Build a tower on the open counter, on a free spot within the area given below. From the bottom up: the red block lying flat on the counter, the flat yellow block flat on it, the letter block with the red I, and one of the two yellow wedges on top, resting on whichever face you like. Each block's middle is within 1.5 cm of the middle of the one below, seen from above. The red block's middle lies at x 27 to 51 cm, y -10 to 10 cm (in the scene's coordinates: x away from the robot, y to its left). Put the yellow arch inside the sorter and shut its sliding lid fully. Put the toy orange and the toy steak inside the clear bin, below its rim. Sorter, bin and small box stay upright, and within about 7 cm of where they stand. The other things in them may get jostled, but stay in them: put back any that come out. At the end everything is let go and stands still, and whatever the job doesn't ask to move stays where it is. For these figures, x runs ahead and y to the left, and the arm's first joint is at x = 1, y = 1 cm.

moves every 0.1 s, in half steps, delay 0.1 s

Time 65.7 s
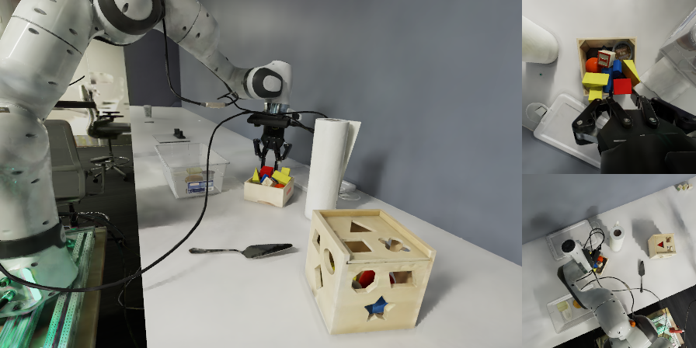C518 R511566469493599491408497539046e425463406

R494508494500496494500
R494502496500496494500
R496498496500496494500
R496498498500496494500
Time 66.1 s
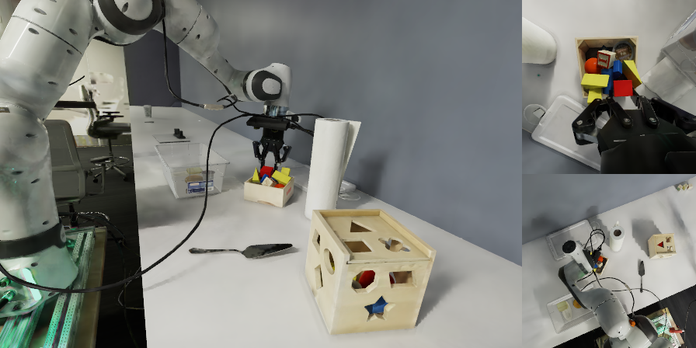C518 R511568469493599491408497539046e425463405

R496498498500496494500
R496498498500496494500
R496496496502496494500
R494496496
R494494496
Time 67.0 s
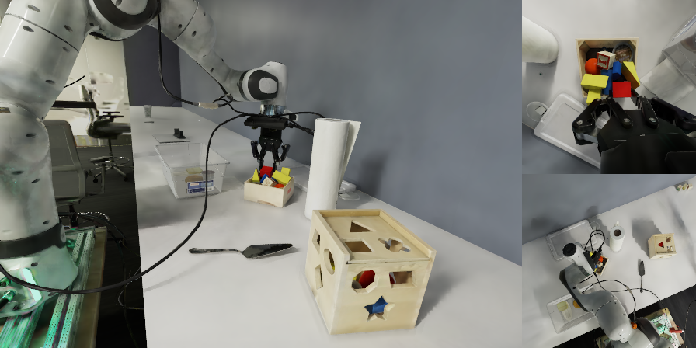C518 R510567468497600492407500537046e423461404

R504502500
R504502500
R504502500500500500460
R504502500500500500460
R504502502500500500460
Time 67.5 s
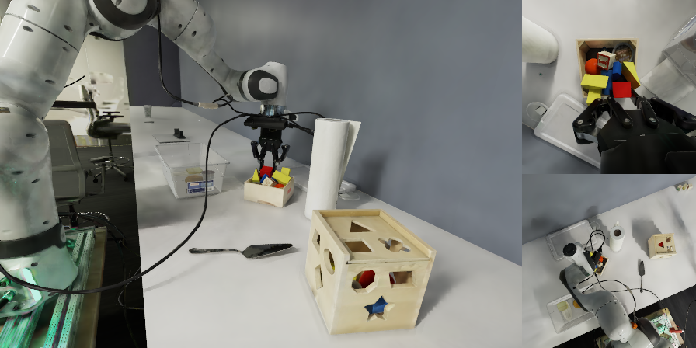C518 R510567468497600492407500537039e423461404

R504502502500500500461
R504502502500500500461
R504502502500500500461
hold
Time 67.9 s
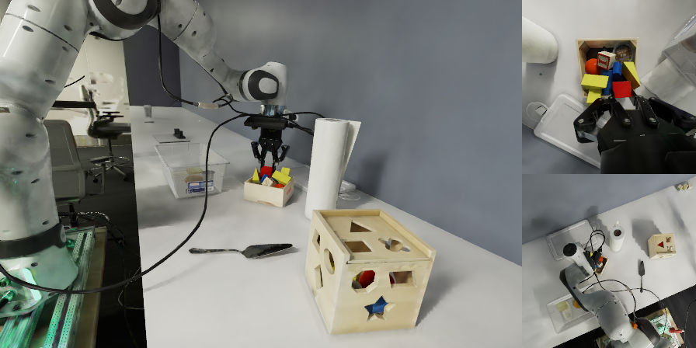C518 R511567468497600492407500537039e423461404

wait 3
R503484510
R503464518
R503440522
R499422518
R494438508
R490458499496502504490
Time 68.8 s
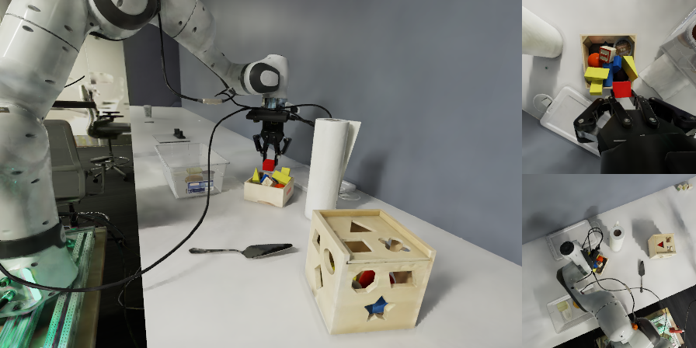C518 R513560472498600494407501537039e423461404

R486478495496502504490
R484488491494502506490
R482490491494502506490
R484490493496502504490
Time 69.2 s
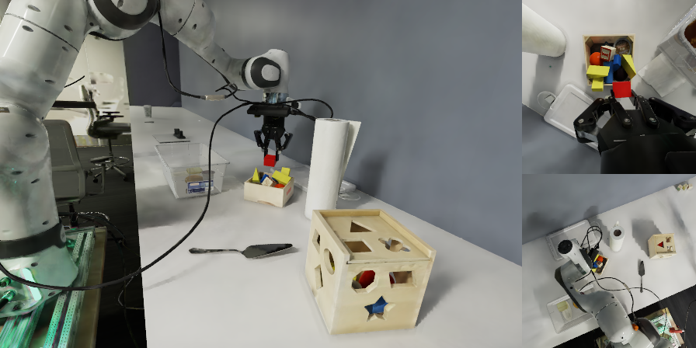C518 R513558472498600493407500537039e423461404

R488490497
R490492497
R492494498
R494494498
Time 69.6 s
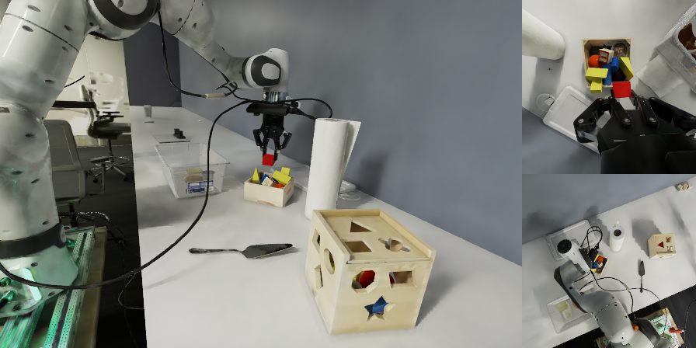C518 R512557472497600492407500538039e423461404

R496496498
hold
hold
hold
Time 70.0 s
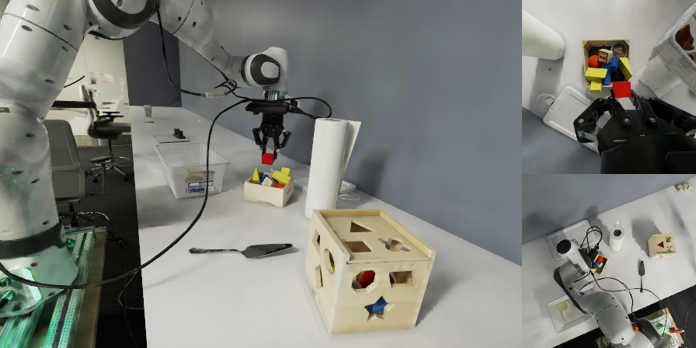C518 R511556472497600492407500538039e423460404

R498502496
R498502496
hold
hold
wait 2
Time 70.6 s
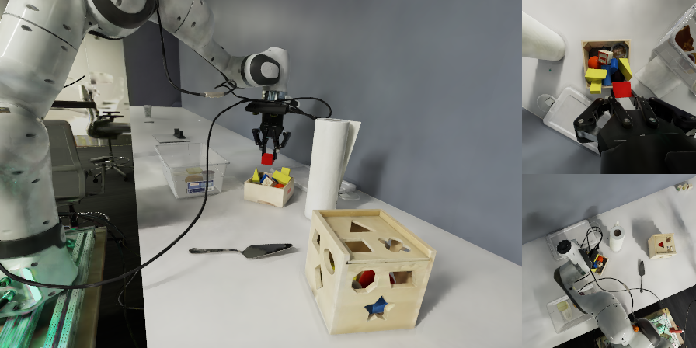C518 R511556471496600492407500538039e423460404

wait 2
R502502502
R502456502
R504412502
R499382478496500502490
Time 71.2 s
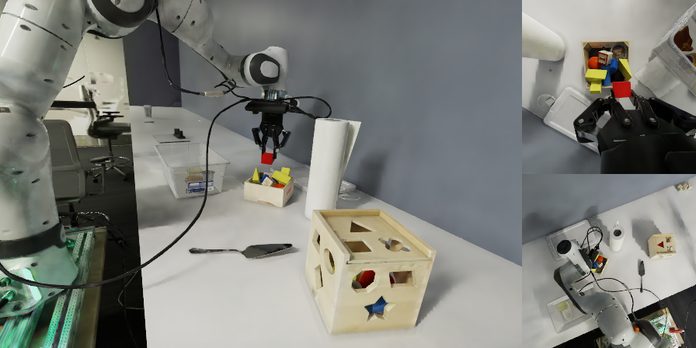C518 R511554471497600492407500538039e422459403

R497372454492500504490
R490418431490498505490
R485466419490498505490
R481508413492496508490
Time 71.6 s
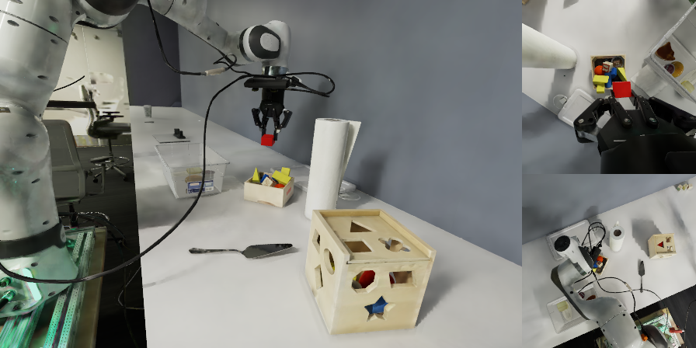C518 R510538464496599489408501539039e419455399

R473536410492496508490
R467546410492496508490
R467546414494496506490
R477532443498494502490
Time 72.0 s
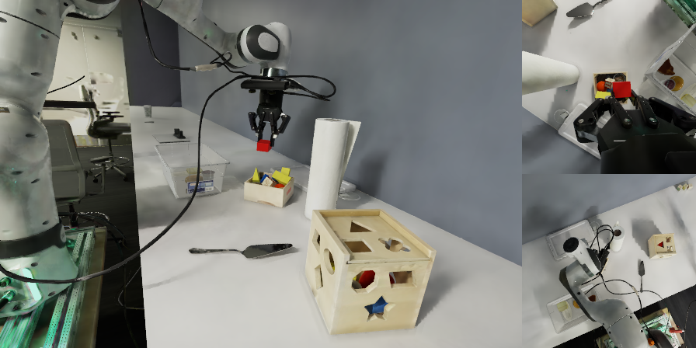C518 R506542451492598482408500540039e416452394

R477534447500494500490
R477538447500494500490
R474546436498494500490
R483534453
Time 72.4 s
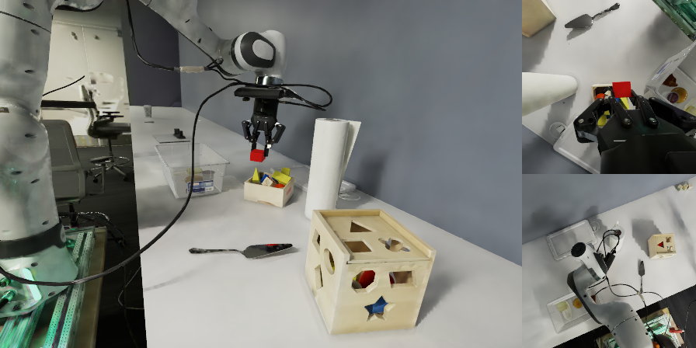C518 R501549440490597478408500539039e413449390

R481538453500494500490
R477542453498496500490
R473550444498496502490
R482536459
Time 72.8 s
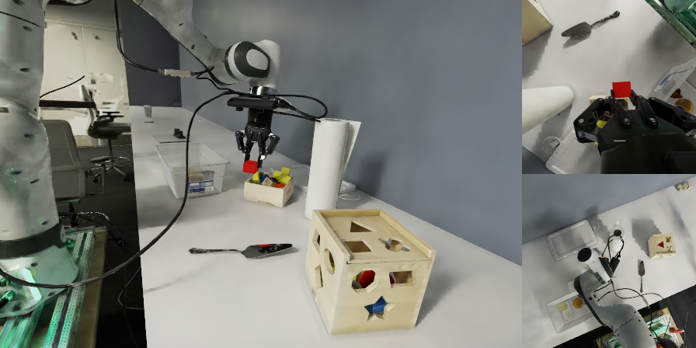C518 R497555434489596475408500539039e411448388

R482540459500496500490
R478544457498496498490
R473552450498496498490
R482538465
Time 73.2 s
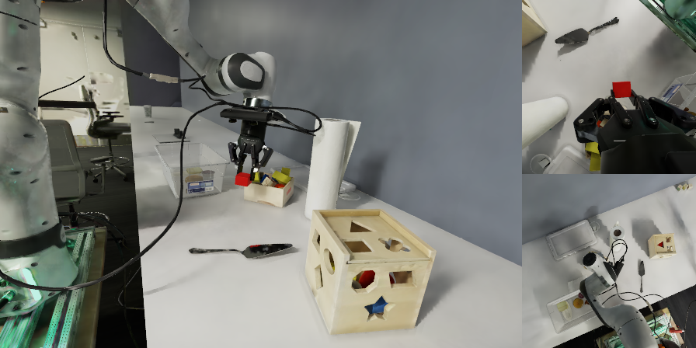C518 R492563426488595472408499538039e409447386

R484540467500500498490
R486540471498500498490
R488542473
R489540475498500498490
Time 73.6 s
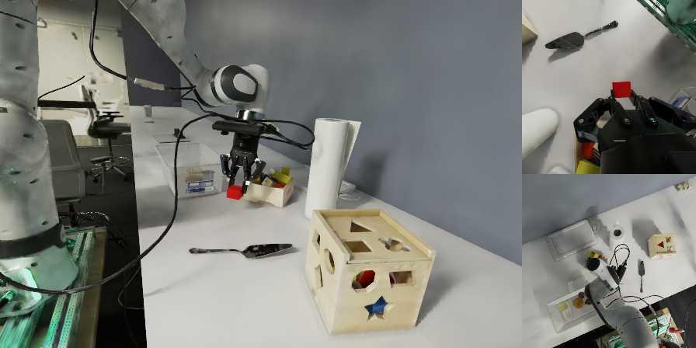C518 R486570421486594470407498537039e409446385

R497530484
R507526490
R514522497
R518522499
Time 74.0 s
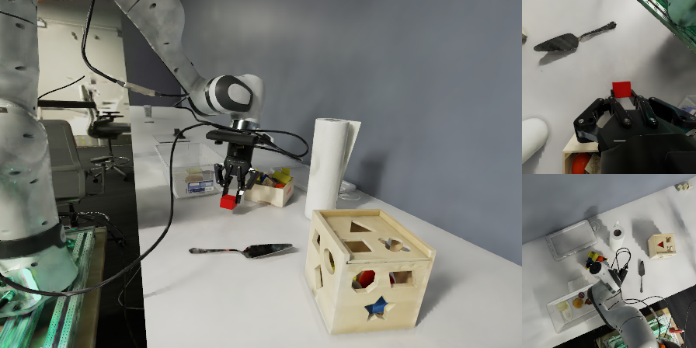C518 R483576418486594468407498537039e409446385

R520522501
R522522501
R524524503
R524524503500502496490
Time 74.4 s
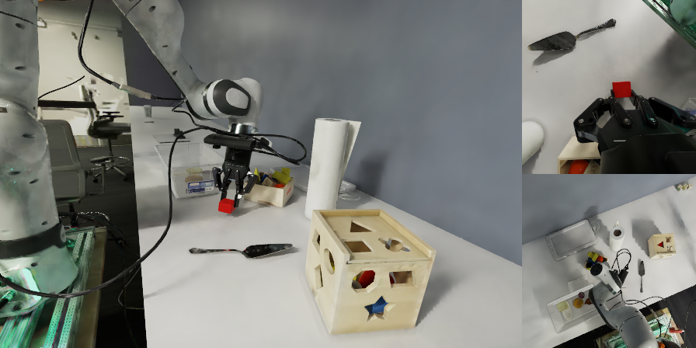C518 R482578417486594469407498536039e409446385

R526522504
R526516504
R526510506
R526506506
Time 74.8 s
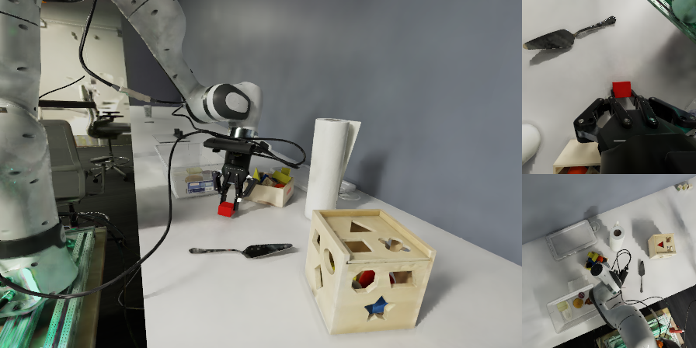C518 R482581417486594468407498537039e410447386

R526504506
R526504506
R524504505
R518502505
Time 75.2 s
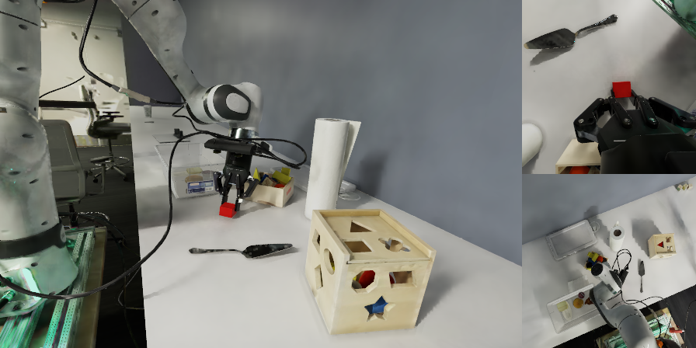C518 R483581417487594469407499537039e410447386

R512502507
R506502506
R502500504
hold
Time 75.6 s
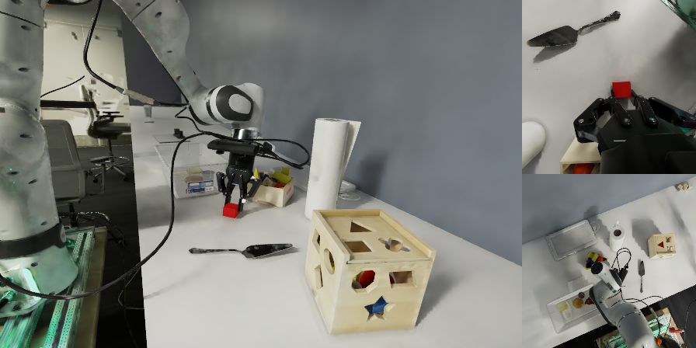C518 R485582417487594469407500537039e411448387

hold
R498498498
R498498498
R498498498
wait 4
R498498498498500500514
R498498498498500500513
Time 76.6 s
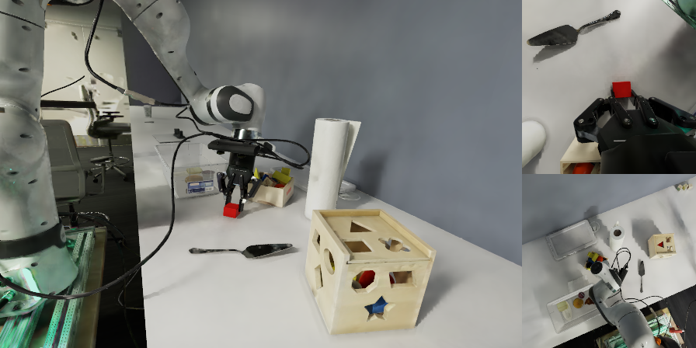C518 R485582417487594469407500537038e412448387

R496498498498500500513
R496498500500500502507
R496498500
R496498500
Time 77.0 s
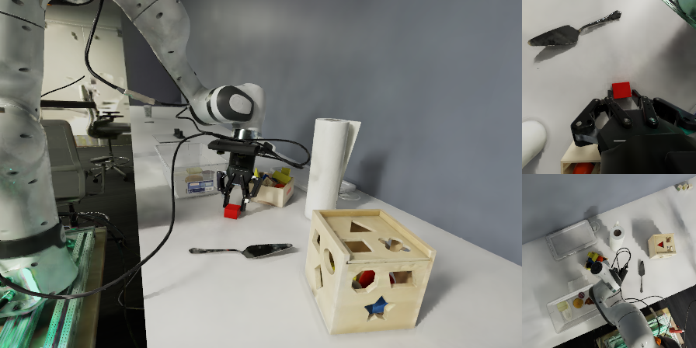C518 R485582417488594469407500537051e412448387

R496498500
hold
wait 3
R502464504504500498500
R504430508508500496500
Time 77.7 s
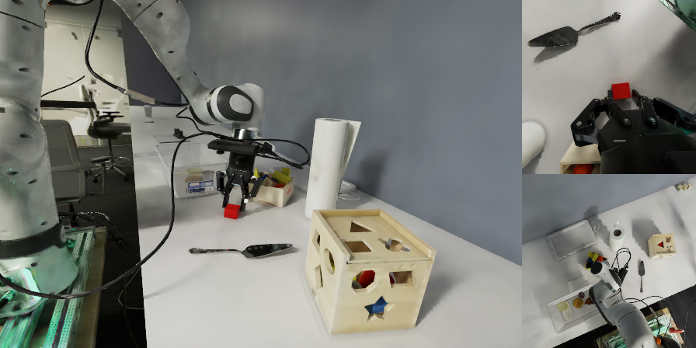C518 R485581417487594468407500537051e411447386

R516412527523500491500
R530408544535500488500
R537422556543498486500
R548440563545498485500
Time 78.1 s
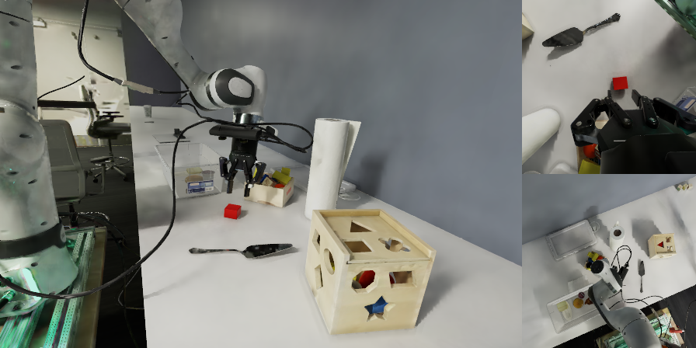C518 R489568423492598480408500538051e406445382

R541466550537498486500
R547478553537498484493
R555480559539498484493
R547486549533498486495
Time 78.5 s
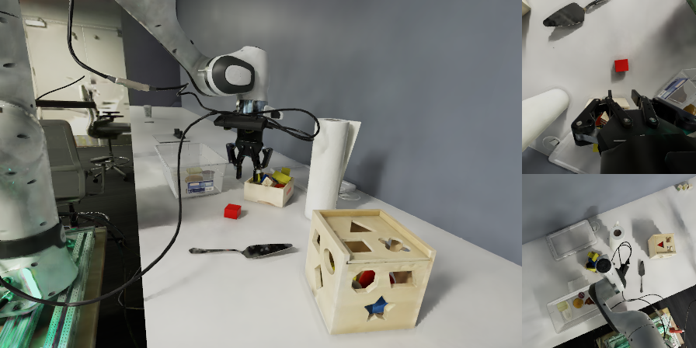C518 R495562431497600496407499538047e404444378

R551484551535498484500
R559482558537498482500
R551486547531498484500
R559488550533498484500
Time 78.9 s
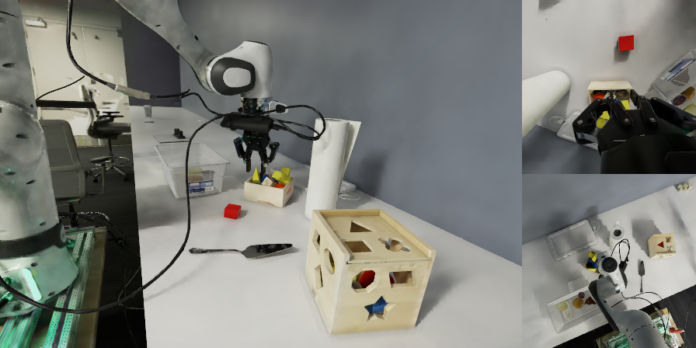C518 R502558440505599515407498537044e404444378

R567490556535500482500
R561498546529500486500
R568504544527500484500
R570506544527500484500
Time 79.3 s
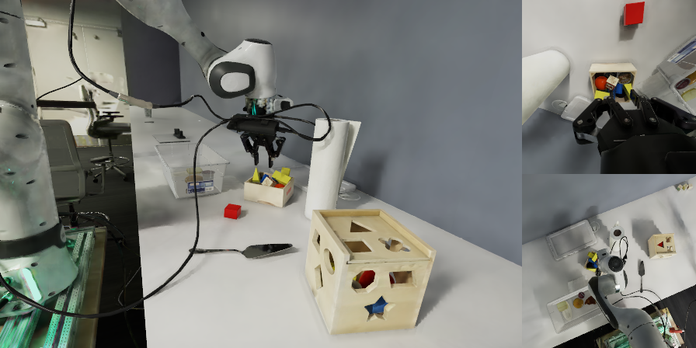C518 R507555447509595530407498537044e405444379

R570508544527500484500
R556510529519500487500
R555516521515500487500
R551518515513502487500
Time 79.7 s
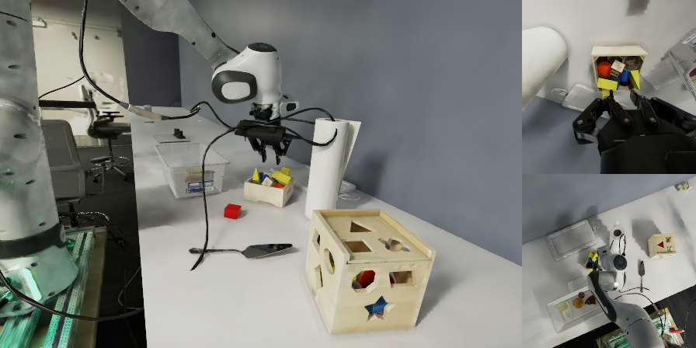C518 R513554454513590542407497536044e408445382

R551520513513502489500
R548522509511502489500
R544522505509502490500
R542522504507502490500
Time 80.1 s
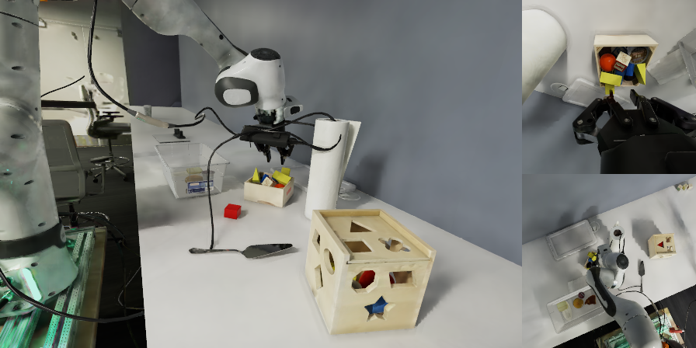C518 R517555457516585550407497536044e411447384

R540522502507502490500
R540522502507502490500
R536520500505502490500
R532520496503504490500
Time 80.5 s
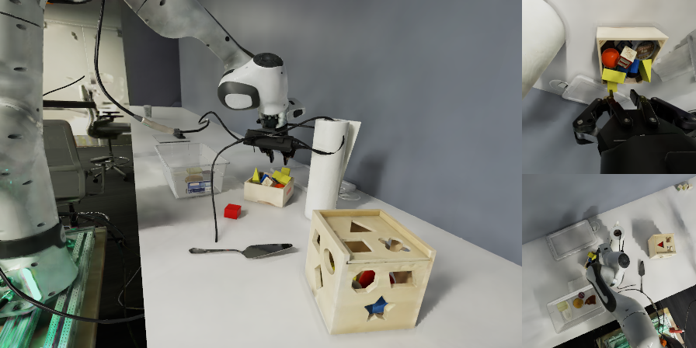C518 R520556459517583554406497535044e413448385

R528518494500504492500
R525518491498504494500
R523516489498504494500
R521516489498504494500
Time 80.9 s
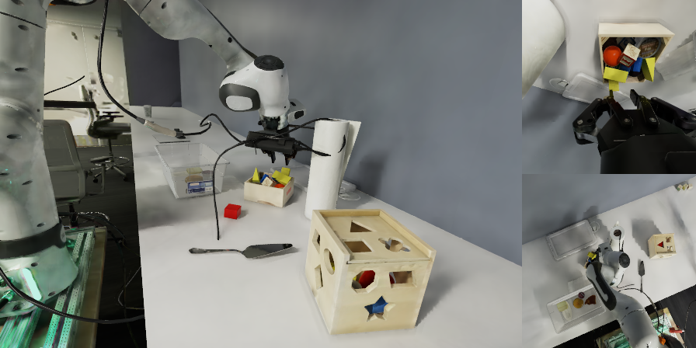C518 R521556460518582554406497535044e414448386

R521516489498504494500
R517516491496502496500
R510512495
R506506498
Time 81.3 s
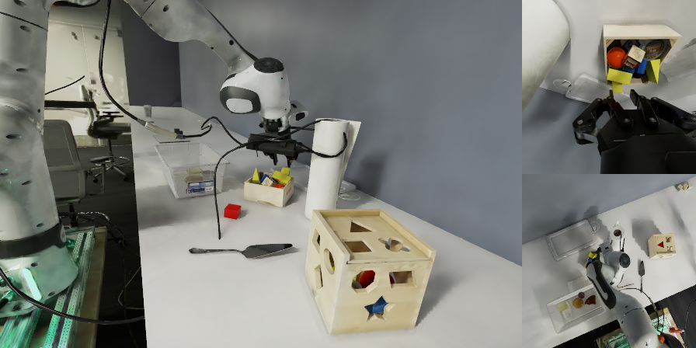C518 R523558458520582553407499537044e415449386

hold
hold
hold
hold
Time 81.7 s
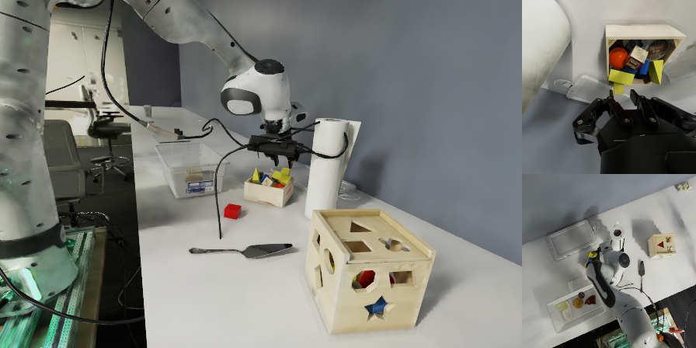C518 R524558458521582553407500537044e415449387

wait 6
R500506504506500496500
R503514510514500495500
R507524516516502495500
R509534517512502495500
R509534517508502496500
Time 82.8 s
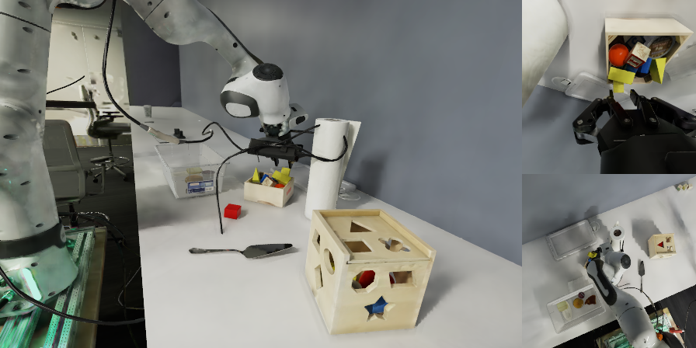C518 R524560460522578558407500536044e417450387

R509528519
R513522519
R515516519
R517516519
